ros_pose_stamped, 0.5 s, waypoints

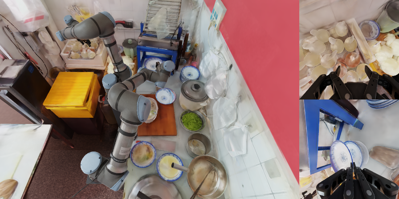R 380 466 178, -23 64 -74, 25 -69 -68, 5. L -323 828 175, 12 23 -97, 90 -43 1, 84. Camera 321 -504 1091, 0 58 -81, 100 1 0
right_pose: {position: {x: 0.3799, y: 0.4663, z: 0.1780}, orientation: {x: -0.917, y: -0.161, z: 0.063, w: 0.358}}
right_gripper: {position: 0.0052}
left_pose: {position: {x: -0.3228, y: 0.8279, z: 0.1751}, orientation: {x: -0.838, y: -0.530, z: -0.112, w: 0.068}}
left_gripper: {position: 0.0836}

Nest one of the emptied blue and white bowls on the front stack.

right_pose: {position: {x: 0.3804, y: 0.4693, z: 0.1471}, orientation: {x: -0.917, y: -0.161, z: 0.063, w: 0.358}}
right_gripper: {position: 0.0001}
left_pose: {position: {x: -0.3227, y: 0.8278, z: 0.1750}, orientation: {x: -0.837, y: -0.531, z: -0.112, w: 0.067}}
left_gripper: {position: 0.0833}
